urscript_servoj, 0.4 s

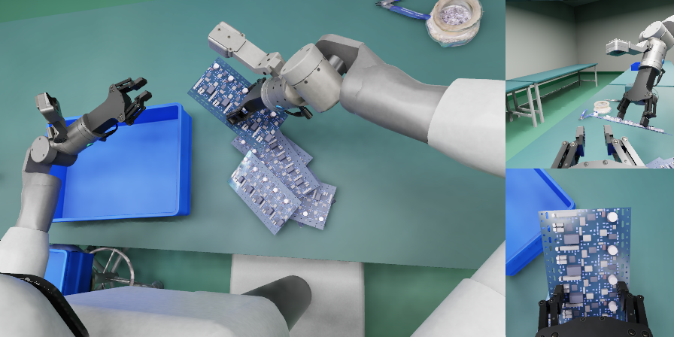R joints 83 42 -104 -101 91 32 2, 429 10 207, 21 64 -74, 84 -51 -20, 67. L joints 0 40 6 -81 -50 -14 -67, 440 195 275, 43 -88 17, -90 -44 0, 25. Camera 151 -199 852, 21 26 -94, 5 -96 -26
servoj([1.4435, 0.7336, -1.8209, -1.7560, 1.5925, 0.5576, 0.0286]) # right
rq_move(20) # right
servoj([-0.0049, 0.6962, 0.1036, -1.4177, -0.8686, -0.2417, -1.1740]) # left
rq_move(166) # left

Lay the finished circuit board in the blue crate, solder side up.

servoj([1.3620, 0.8279, -1.7736, -1.7150, 1.3800, 0.2775, 0.2972]) # right
rq_move(164) # right
rq_move(165) # left
